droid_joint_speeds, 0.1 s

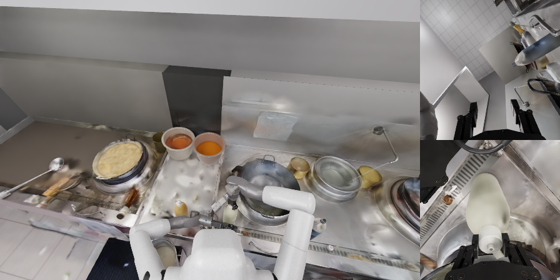R joints 118 21 -128 -96 34 23 61, 409 -93 263, 4 -3 -100, 82 57 2, 35. L joints -54 36 97 -88 79 -13 51, 272 -105 264, -25 -96 9, 51 -21 -83, 51. Camera -52 33 1324, 70 2 -71, 3 -100 0

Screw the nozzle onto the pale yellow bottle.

[0.05, 0.02, 0.00, -0.04, 0.01, 0.00, 0.01, 1.00, 0.00, 0.00, 0.00, 0.00, 0.00, 0.00, 0.00, 0.28]
